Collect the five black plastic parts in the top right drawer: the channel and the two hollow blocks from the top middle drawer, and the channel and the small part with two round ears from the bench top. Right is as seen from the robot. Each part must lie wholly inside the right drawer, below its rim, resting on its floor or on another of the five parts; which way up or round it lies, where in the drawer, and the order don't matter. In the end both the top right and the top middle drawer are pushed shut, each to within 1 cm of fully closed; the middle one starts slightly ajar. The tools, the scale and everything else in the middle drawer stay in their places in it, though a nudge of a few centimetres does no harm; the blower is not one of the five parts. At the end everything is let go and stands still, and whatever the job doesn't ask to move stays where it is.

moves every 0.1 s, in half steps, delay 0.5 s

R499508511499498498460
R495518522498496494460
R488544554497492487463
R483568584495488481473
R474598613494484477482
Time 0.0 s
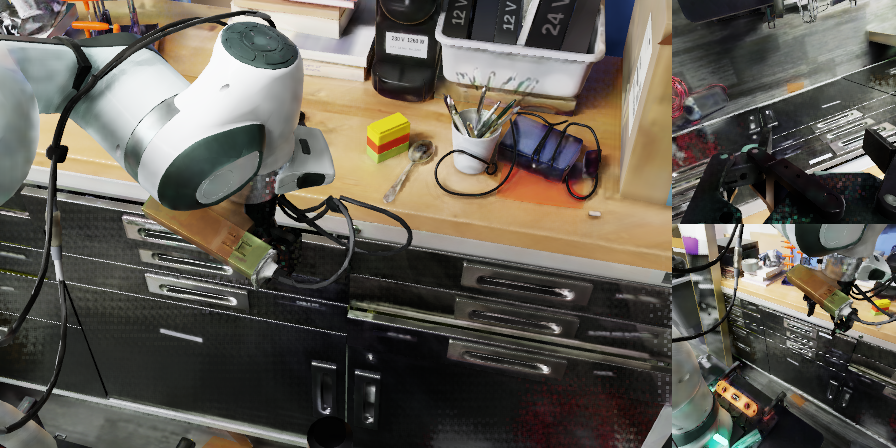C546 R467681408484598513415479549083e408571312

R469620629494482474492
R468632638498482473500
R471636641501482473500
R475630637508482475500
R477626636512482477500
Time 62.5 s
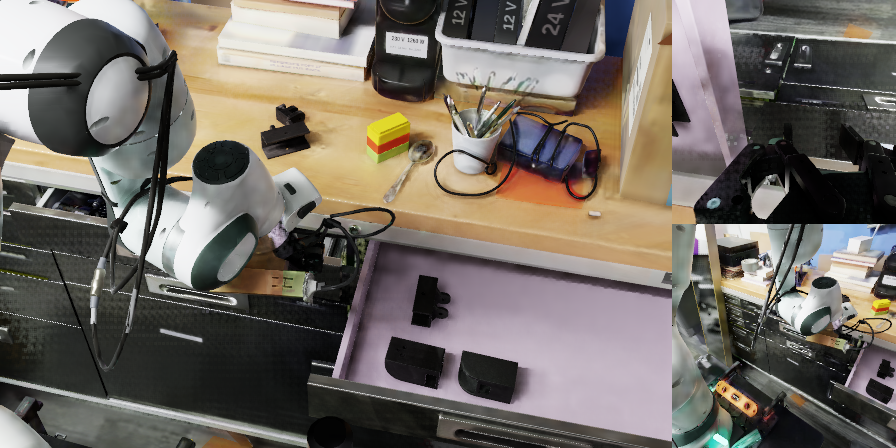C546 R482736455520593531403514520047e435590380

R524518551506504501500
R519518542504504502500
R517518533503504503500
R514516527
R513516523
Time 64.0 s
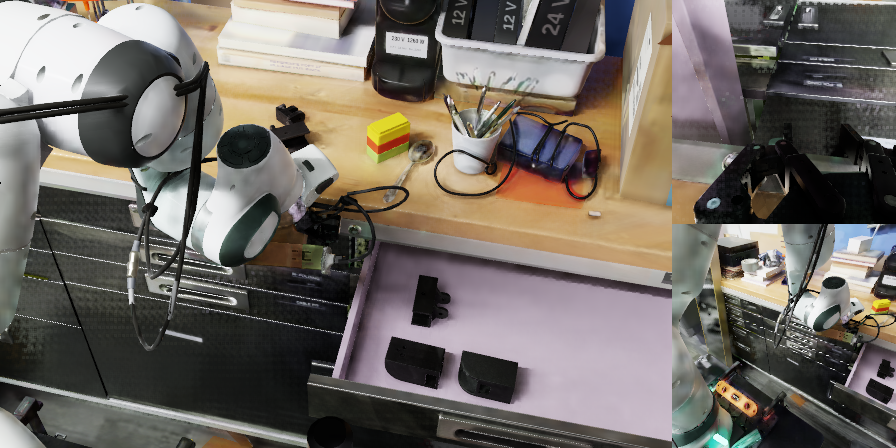C546 R488738471521591537403513523047e440598387

R497494503
R497494503
R492486491498500501500
R488478476497500503500
R475450454492504509507
R461422428487506513507
R451378431481516521506
R444344442480526527500
R438316460477536529500
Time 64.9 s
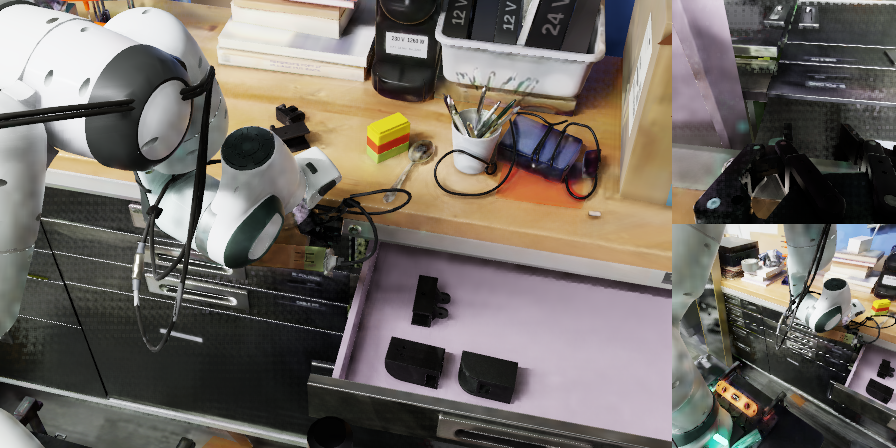C546 R488739471520591536403513523047e440598386

R433304472477544529500
R436328501476552528500
R443360529478560526500
R459420570478568521500
R469472604478576518500
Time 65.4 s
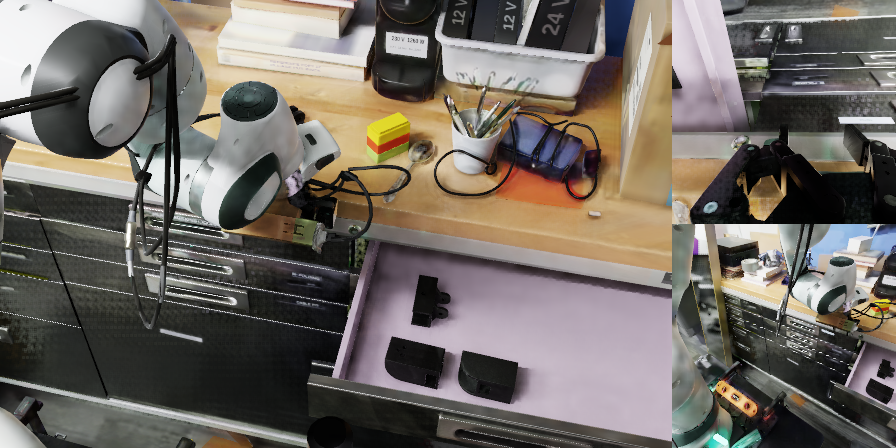C546 R483723467513595527405504530054e434587377

R480514620482574512500
R488538627482570510500
R496546615484558506500
R499542599484548503500
R500530575488536502500
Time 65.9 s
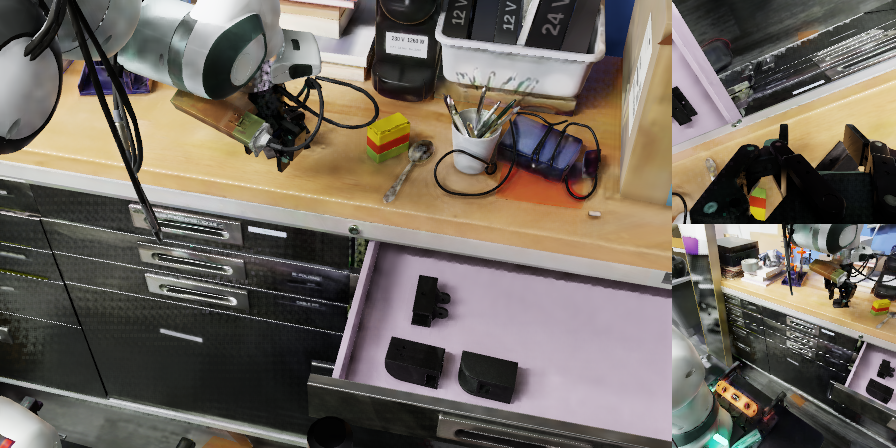C546 R471692472503599512422494562054e423578367

R500522557493524501500
R500514534496514501500
R500510518496508501500
R496508508
R494508505
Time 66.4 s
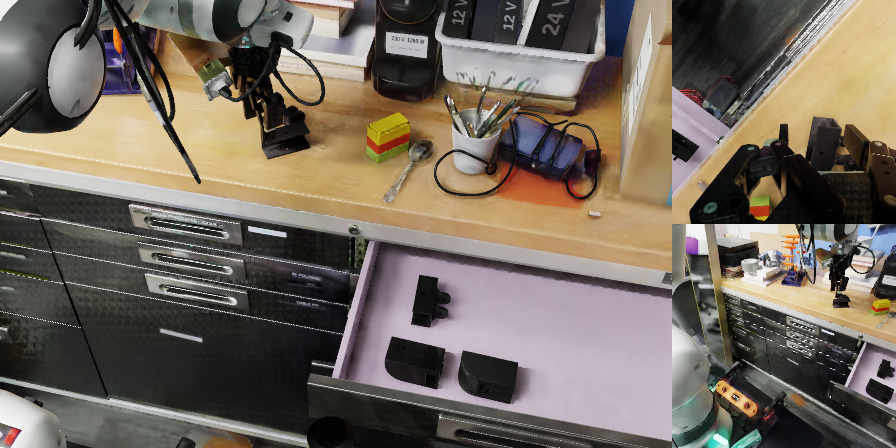C546 R468695492500600502455498589054e425589383

R493510504
R491512502
R491512502
R493508504
R497504503
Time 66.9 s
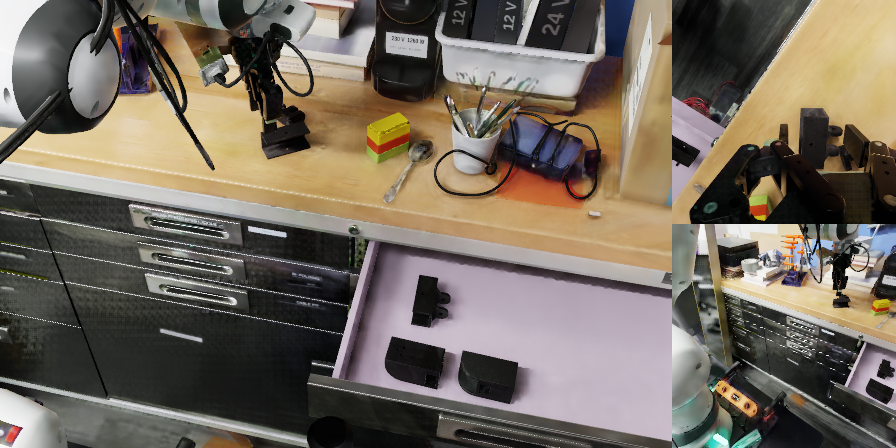C546 R469695496501600501461500592054e426594389

hold
hold
hold
hold
hold
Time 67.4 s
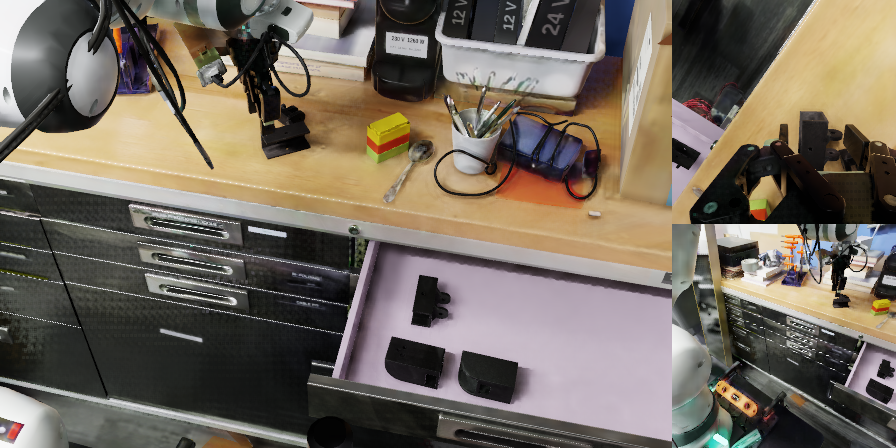C546 R468696496501600499461501592054e425594390

hold
R497514503
R492528506
R494550508
R495568509
R502568512
R506562513
R509542514
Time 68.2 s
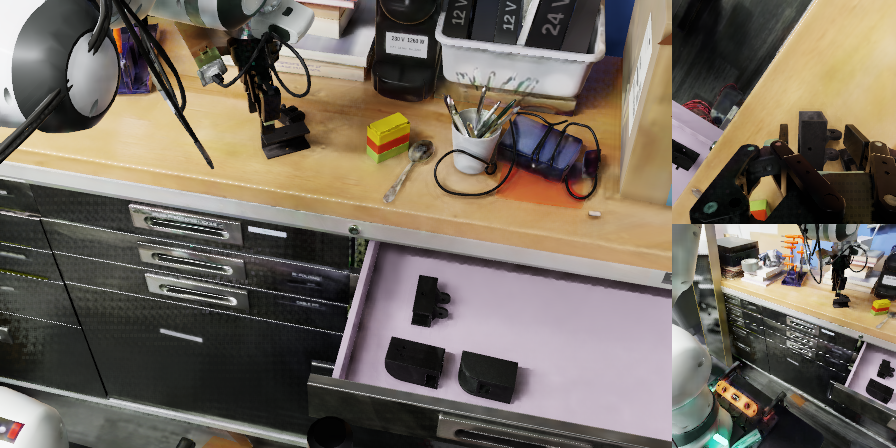C546 R468697496500600499461501592054e425596391

R510522515507500499500
R509508514507500499500
R510500512507498499500
R509500511
R509500511
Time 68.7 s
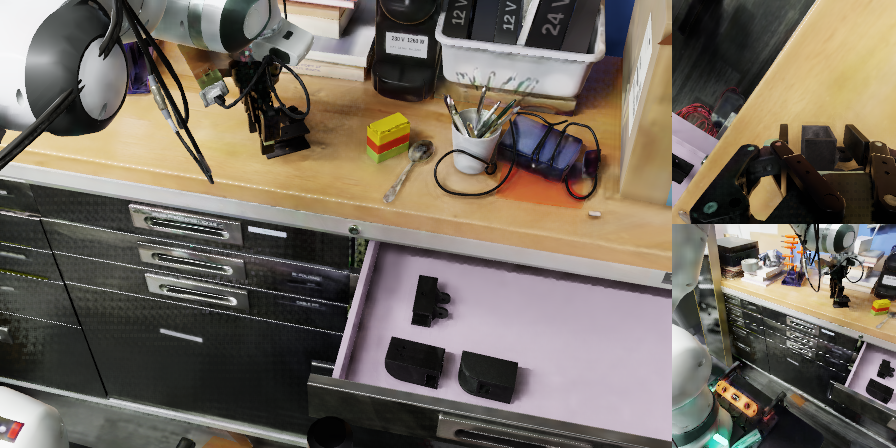C546 R467707496500600497461503592054e425599393

R508502509
R508502509
R508504509504500499460
R508504509504500499460
R505504509503500500460
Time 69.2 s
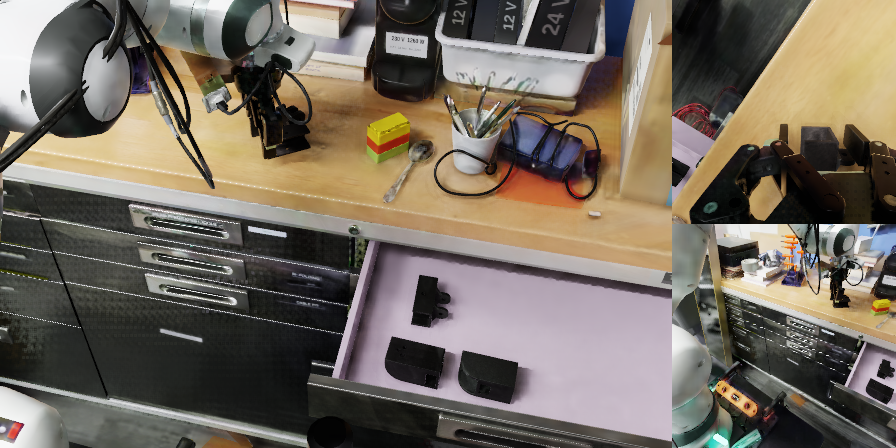C546 R468709497500600498461502592054e426600394

R502504506503500500460
R499502506501500502467
R498502504500500500467
R497502503500500500467
hold
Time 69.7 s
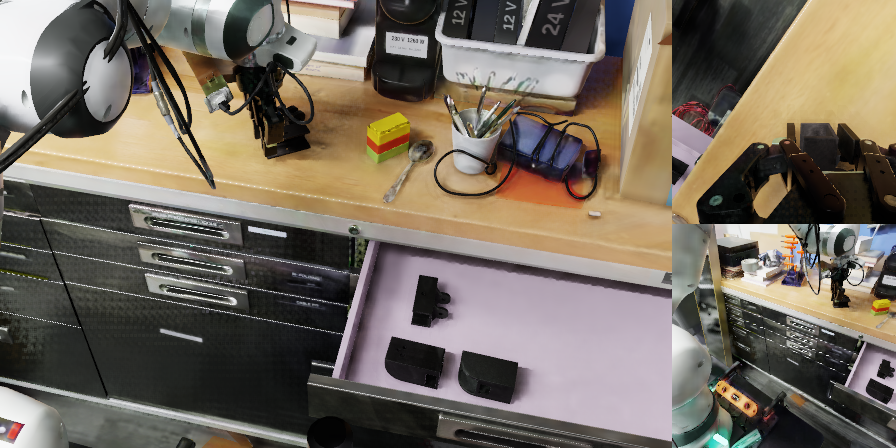C546 R469709497500600499461501592037e426600394

hold
hold
hold
hold
hold
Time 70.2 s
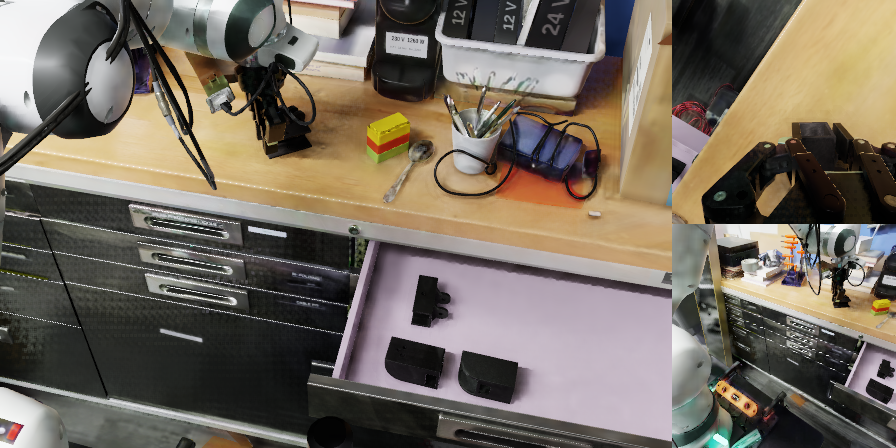C546 R469709498500600500461500592032e426600394

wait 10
R502488499
R502474499
R506436495500498500490
R512398490
R536380465498490501490
R560376440498482501490
R597400407498470501490
R622428381497462500490
R635456362496456501490
R635470352496452501490
R632480355497450503490
R628484360498450501490
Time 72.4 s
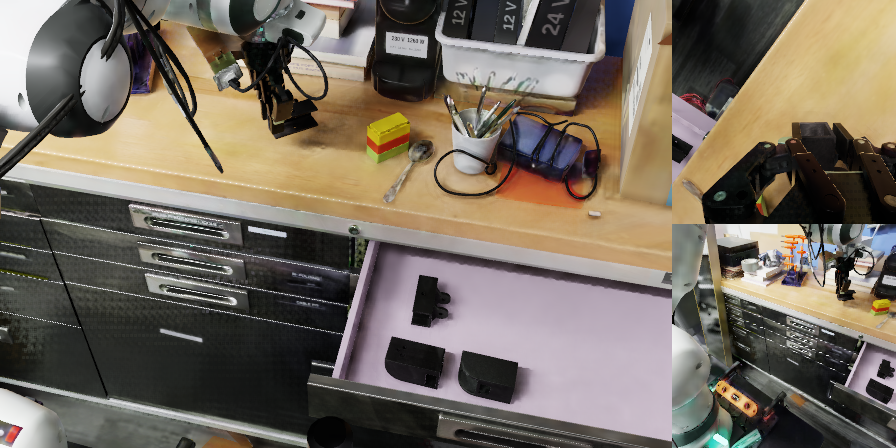C546 R476695496501600501455499589032e429596390

R628492366501450502490
R627498372503450500490
R628508379503450500490
R628516384504450502490
R630526390504450502490
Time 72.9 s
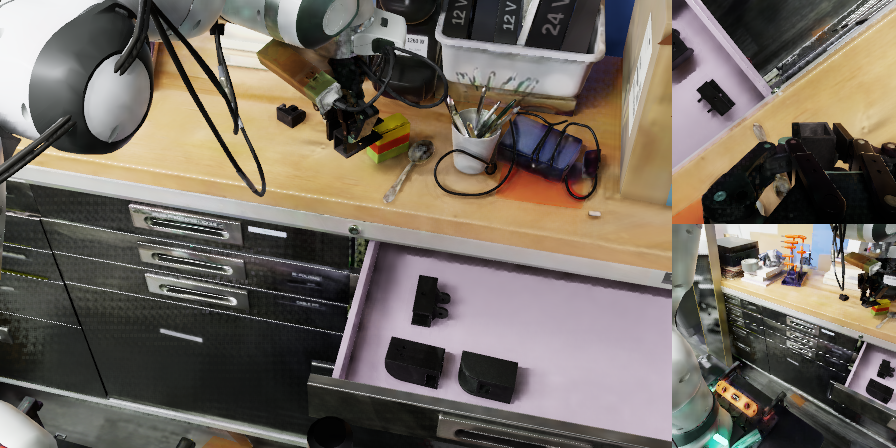C546 R505692474500600499432501573032e437592381

R633536398504452502490
R628560410506454501490
R624580424506458501490
R599612450506466501490
R577634470506474501490
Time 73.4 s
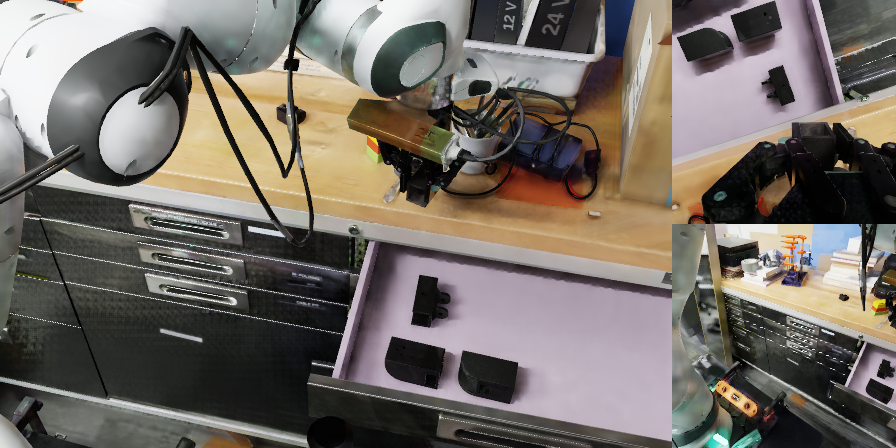C546 R529696452500600498415502552032e446592376

R547640495506482501490
R528638508506488501490
R518616516506492498490
R517596517506496498490
R517570514506496498490
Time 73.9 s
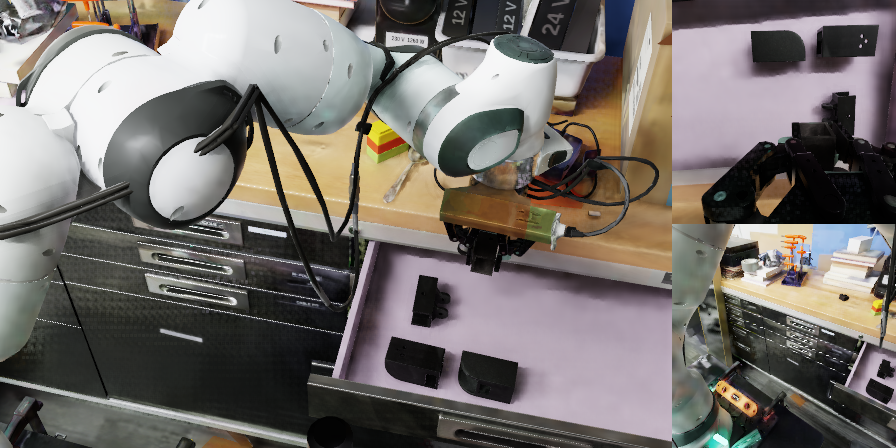C546 R551713433500600497404501529032e458600374

R519550513506498498490
R522526511506498498490
R520508509506498498490
R519498508506498498490
R515498506
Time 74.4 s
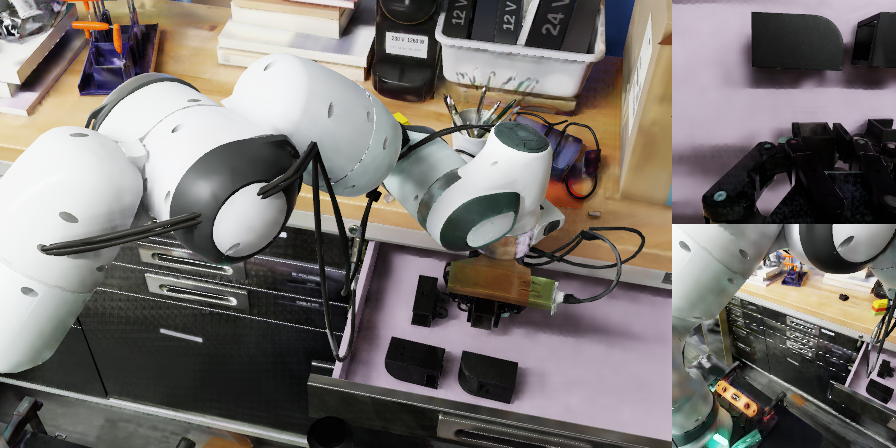C546 R553743432499600497403500524032e466615379

R514498504
R514498504
R514500504
R514500504
R513500503504498499515
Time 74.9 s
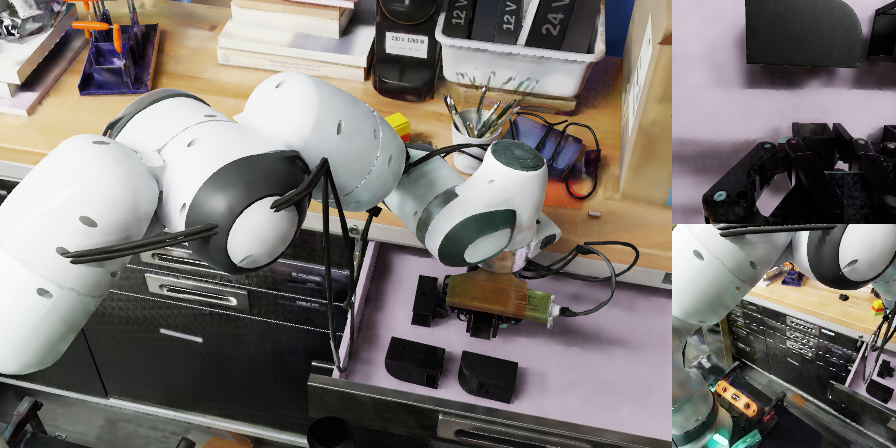C546 R554747433500600498403500524032e468619380

R510500502503498500515
R508500501503498500515
R506498501500498500509
R504492502
R500488503
R498488501
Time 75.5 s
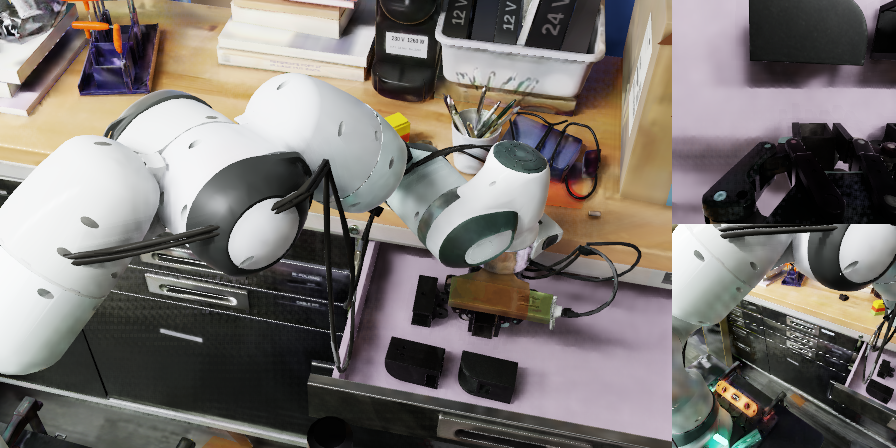C546 R554747433500600499403500524035e468620380

R496492498
R492494496
R492496496
R492496496
R492496496
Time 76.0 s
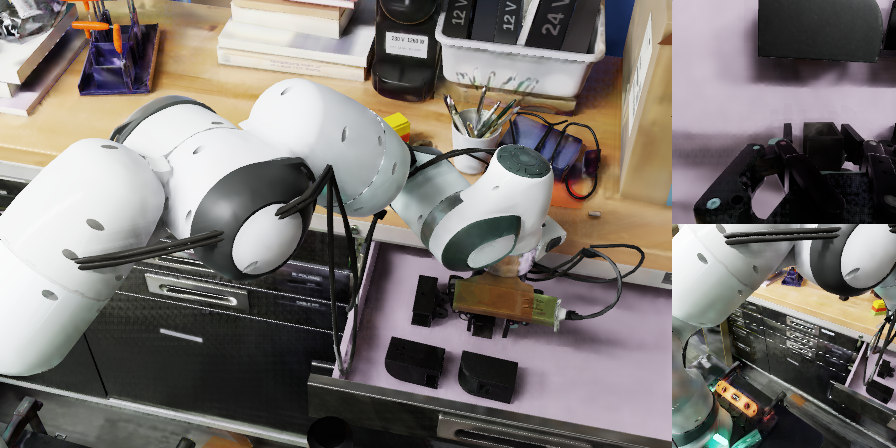C546 R556748434501600500403501523047e469621380

R493494495
R496494495
R498494494
R499496496
R498500494
R498502494
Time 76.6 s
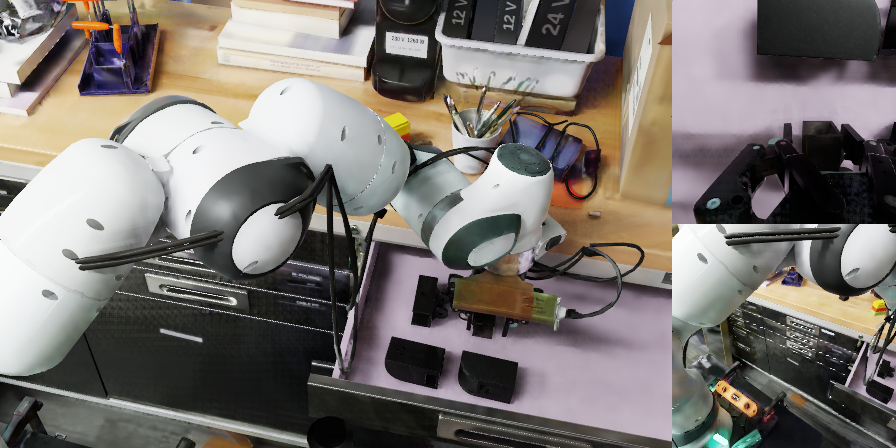C546 R556748434500600500403500523047e468621380

R496502495
R497502497
hold
hold
hold
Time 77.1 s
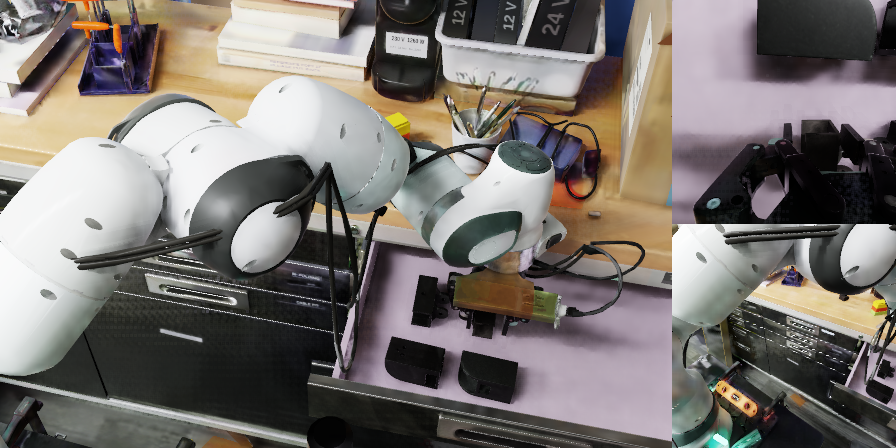C546 R556747434500600500403500523047e468621380

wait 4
R501486502
R501472502
R501430502
R499394498
R477362503500504500513
R455344508500506500513
R411360524498512501511
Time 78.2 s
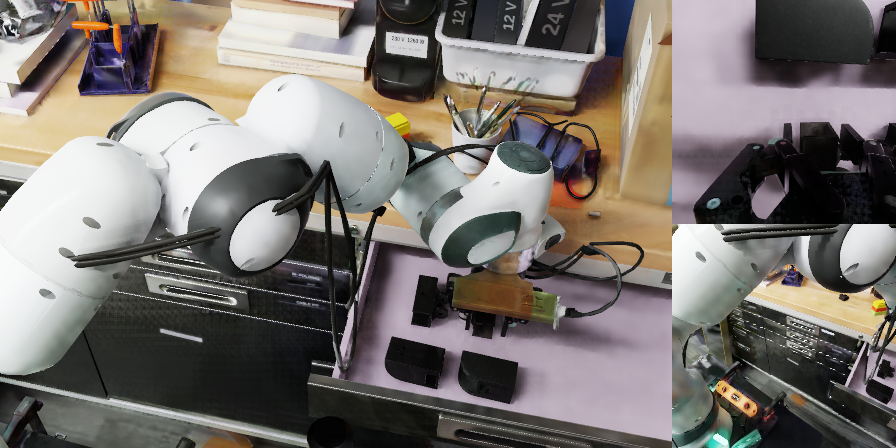C546 R555747433500600500403500523047e468619380

R372384536498518501500
R344410546498522501500
R329426548499524498500
R329432548500524497500
R336430547501526494500
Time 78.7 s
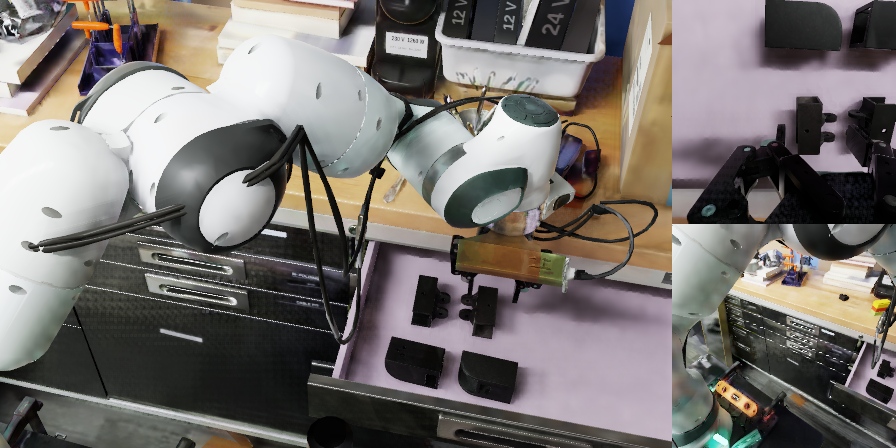C546 R553723437502600502403501525060e460607377

R345430550502526493500
R351430555504528492500
R361436573505528491500
R368442588506530492500
R385456613508530491500
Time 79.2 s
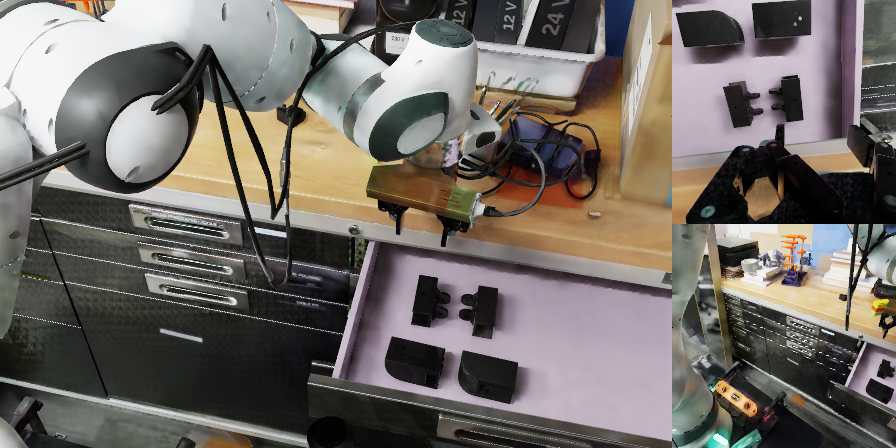C546 R522708449500600502407500538060e443590374

R399466632508530491500
R423484655508530491500
R443494676510530490500
R469510689508528491500
R489526694507526489500
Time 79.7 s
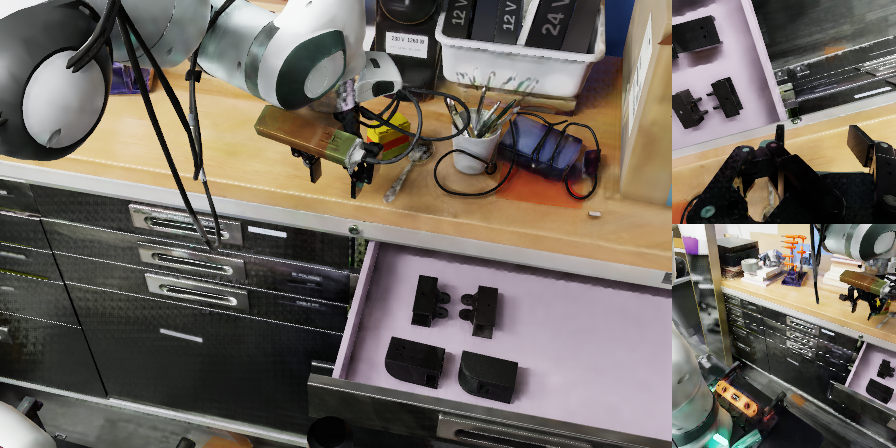C546 R495697462503600504414501551060e430582371

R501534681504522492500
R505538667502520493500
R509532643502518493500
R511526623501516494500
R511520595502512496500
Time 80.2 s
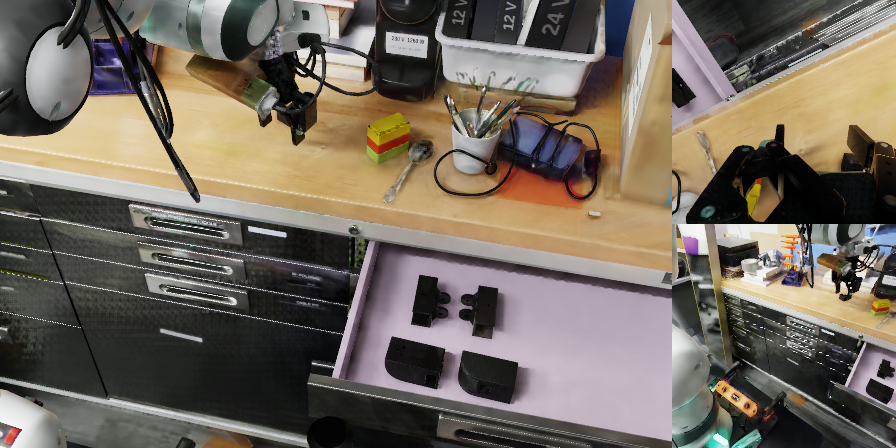C546 R477692487508599510424499565060e425585379

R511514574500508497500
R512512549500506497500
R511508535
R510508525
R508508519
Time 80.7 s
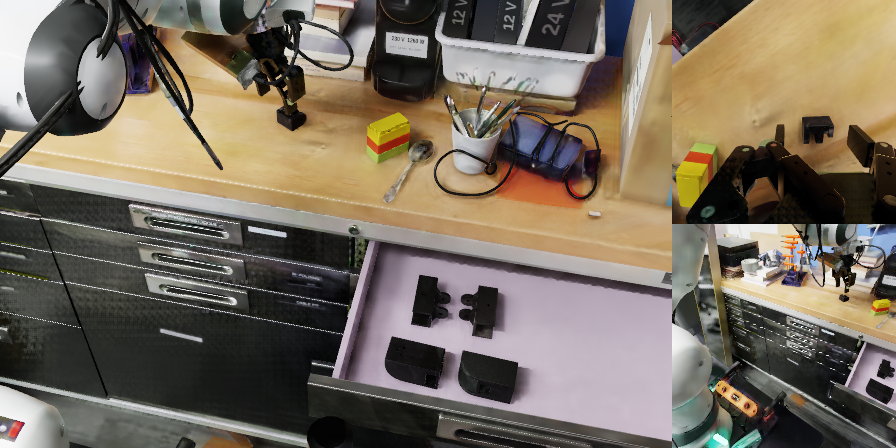C546 R474697511512599512431499573060e425599394

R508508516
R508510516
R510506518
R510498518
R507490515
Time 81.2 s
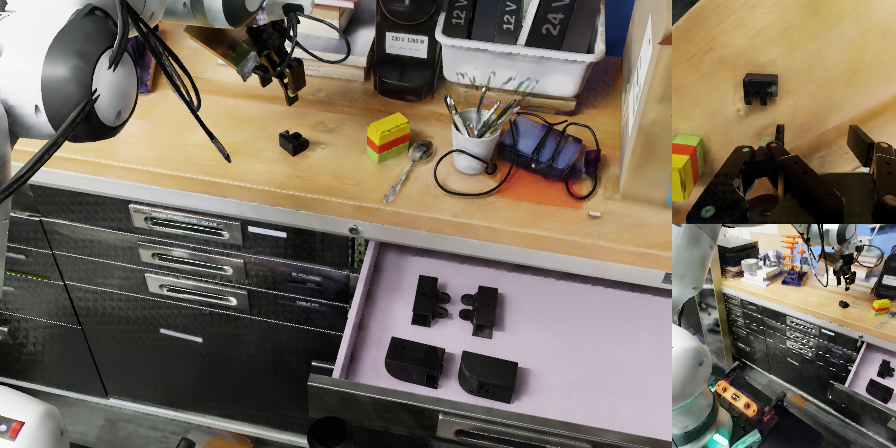C546 R474697516513598513433499574060e426605398

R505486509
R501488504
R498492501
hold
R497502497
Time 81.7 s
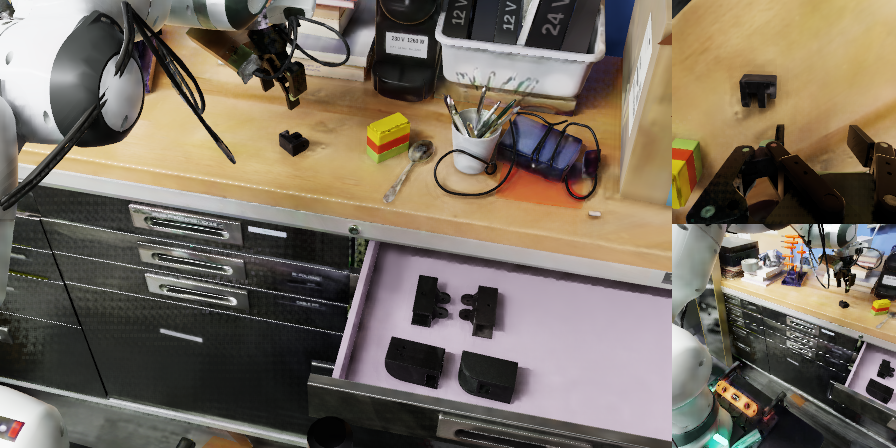C546 R475700517513599511434500575060e426608400

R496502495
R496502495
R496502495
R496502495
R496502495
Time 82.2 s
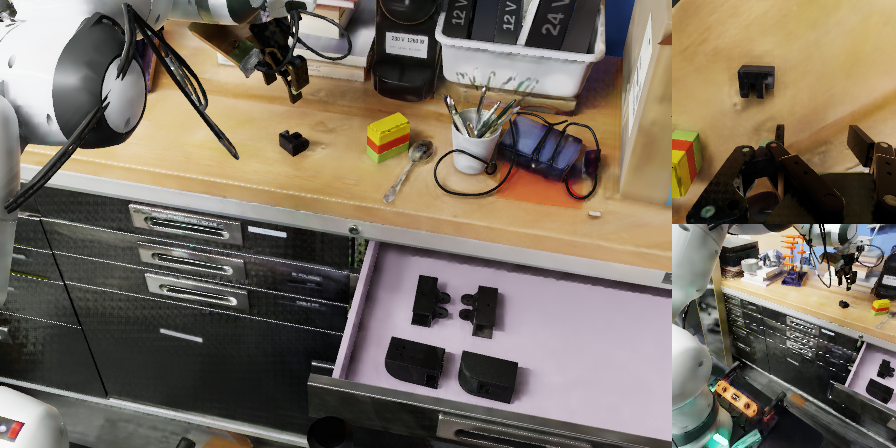C546 R476698519514598512434500575060e426609400

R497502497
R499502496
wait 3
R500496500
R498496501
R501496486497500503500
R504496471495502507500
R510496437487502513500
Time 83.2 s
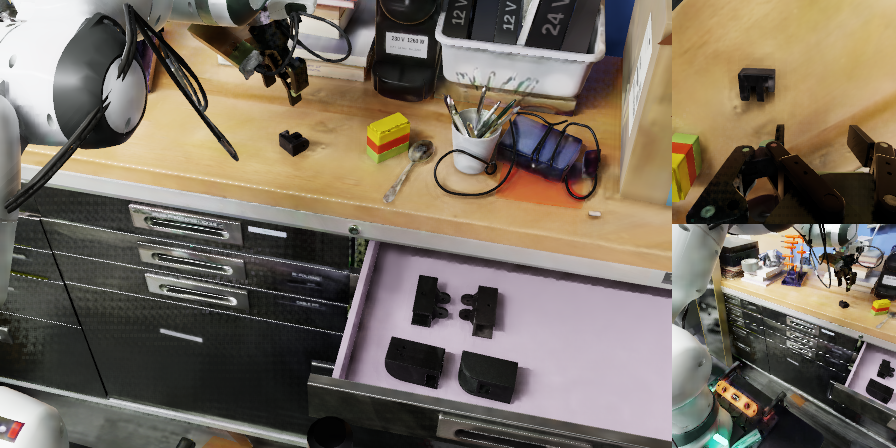C546 R476699518513598512434500575060e427608400

R513496412482504520500
R510506406482502522500
R506518412485502523500
R497540440490500519500
R489556465494498515500
R484560484498498510500
R486556499501496507500
R492542509504496505500
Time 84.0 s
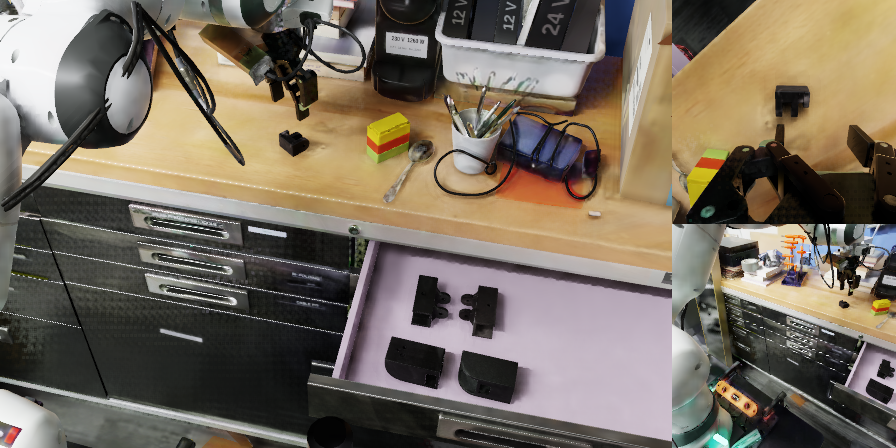C546 R480700507508600503436502577060e429605397

R497530513505498503500
R501520514505498503500
R501512514505498503500
R501510514505498503500
R501510514505498503500
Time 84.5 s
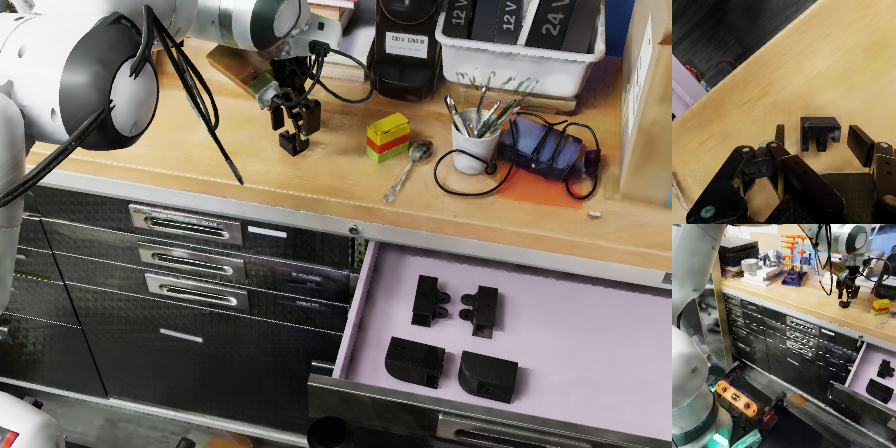C546 R479709499502600497437503577060e431604396

R501512514505498503500
R501512514505498503500
R505510512503498503460
R503510510503498503460
R506508511503498503460
R506506511503500500460
